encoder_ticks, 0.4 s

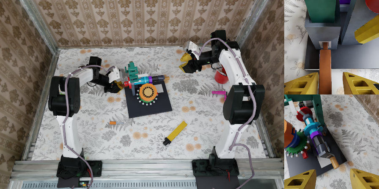R joints -2 111 101 -59 -55 -64, 429 -171 225, 21 81 -55, 97 -26 -2, 39. L joints -9 123 82 -33 45 67, 425 138 43, 11 -73 -68, -99 -17 3, 27. Camera -161 0 965, 50 2 -87, 0 -100 -2
2020,3312,3200,1378,1428,1322,39,1940,3449,2986,1673,2560,2805,27

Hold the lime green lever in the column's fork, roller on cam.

1931,3195,3029,1516,1489,1409,38,1995,3391,2990,1580,2532,2755,27
